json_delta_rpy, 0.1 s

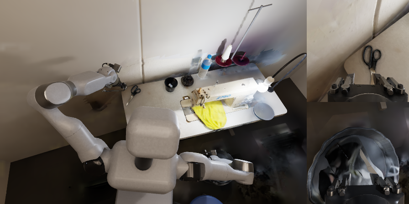R 187 -602 366, 15 -39 -91, 6 -91 40, 44. L 535 200 919, 38 -14 -91, -34 -94 0, 40. Camera -149 -35 1943, 50 2 -87, 8 -100 3

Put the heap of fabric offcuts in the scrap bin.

{"right": {"position": {"x": -0.4, "y": -0.2, "z": 5.9}, "rotation": {"roll": 0.3, "pitch": 0.0, "yaw": 0.0}}}
